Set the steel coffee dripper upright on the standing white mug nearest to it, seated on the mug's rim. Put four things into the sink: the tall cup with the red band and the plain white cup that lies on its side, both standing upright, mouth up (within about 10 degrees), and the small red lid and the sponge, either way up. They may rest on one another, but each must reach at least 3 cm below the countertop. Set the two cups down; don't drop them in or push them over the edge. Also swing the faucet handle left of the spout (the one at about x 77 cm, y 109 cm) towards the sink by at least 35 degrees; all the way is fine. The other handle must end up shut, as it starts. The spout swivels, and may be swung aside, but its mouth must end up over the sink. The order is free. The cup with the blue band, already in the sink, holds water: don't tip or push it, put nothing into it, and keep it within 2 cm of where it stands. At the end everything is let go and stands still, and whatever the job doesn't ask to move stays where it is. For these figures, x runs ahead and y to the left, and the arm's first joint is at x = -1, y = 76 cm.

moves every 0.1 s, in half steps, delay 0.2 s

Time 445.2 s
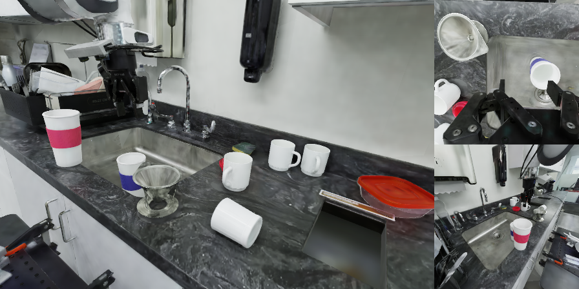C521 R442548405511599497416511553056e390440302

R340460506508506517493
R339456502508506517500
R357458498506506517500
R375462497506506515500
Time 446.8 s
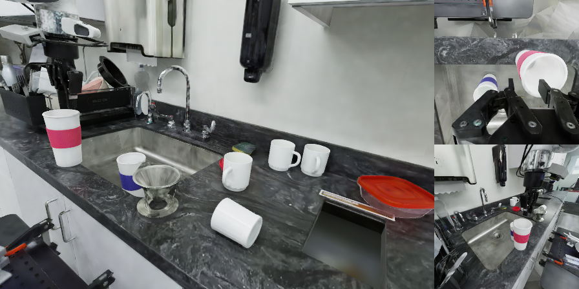C521 R401544409493600504418492557040e387442293

hold
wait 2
R500516500
R502532500
R500560502
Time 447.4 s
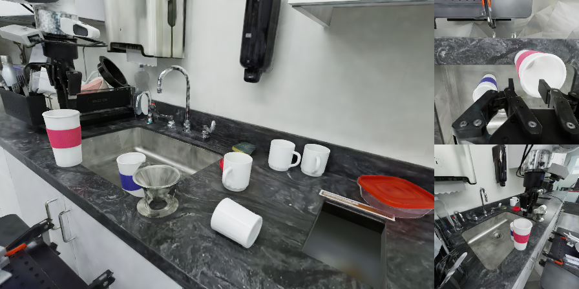C521 R400544409493600505418492557040e387442293

R498580504
R496576503
R496566503
R496538503
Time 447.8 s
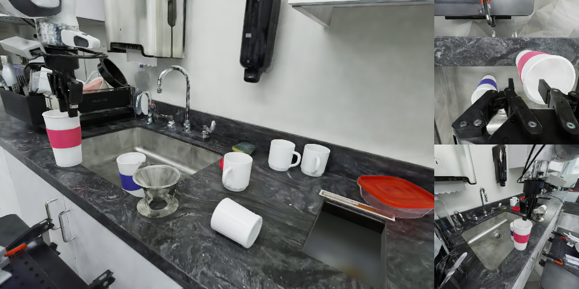C521 R400553409494600505419492558040e388441296

R498518504
R498506504498498500460
R498500504500498500460
R498500504500498500462
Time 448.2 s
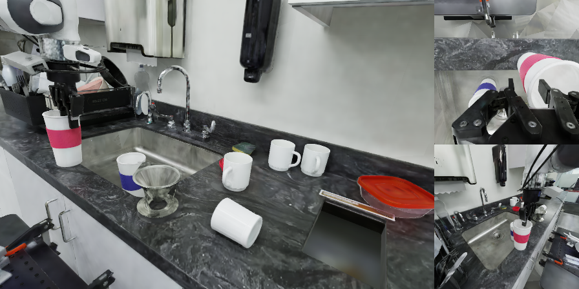C521 R400558409494600505419492558038e389441299

R500500504500498500471
R500500502500498500480
R500500502498498500488
R502500502500498500494
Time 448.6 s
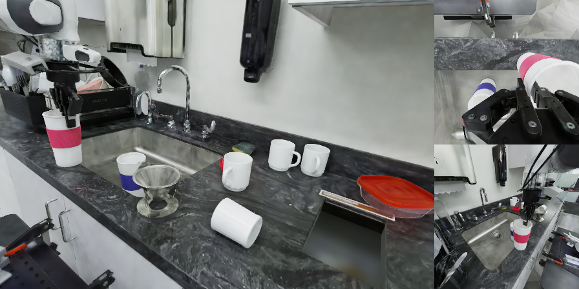C521 R400558409494600505418492557007e389441299

R502500502500498500494
R502500502500498500494
hold
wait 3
R502484502
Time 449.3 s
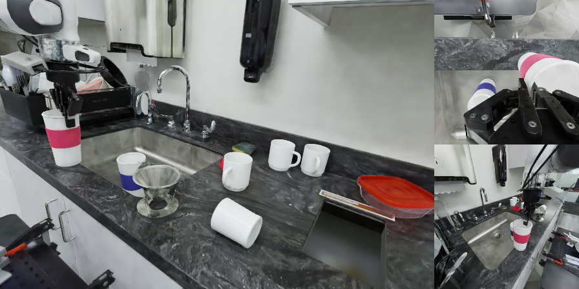C521 R399558409494600505418492557007e389441300

R502468502
R502454500
R502442498
R505448495
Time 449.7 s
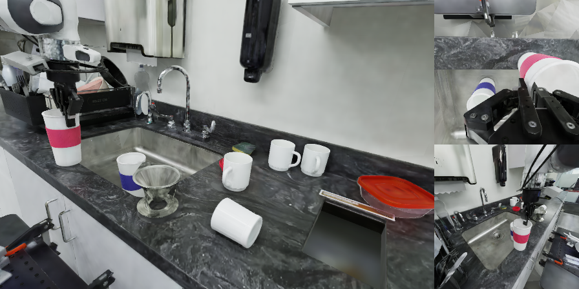C521 R399557410494600505418492557007e389441300

R507456493
R509468489
R510474487
R510476487
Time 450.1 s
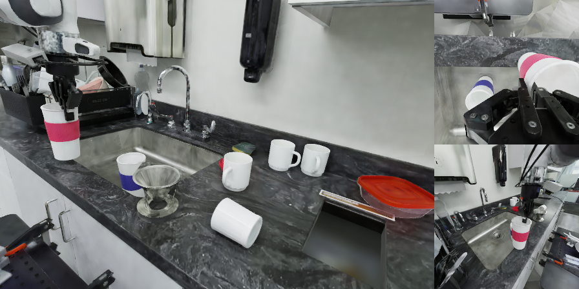C521 R398553411493600505418492556007e389441299

R510476487
R509478489
R507484493
R504492497
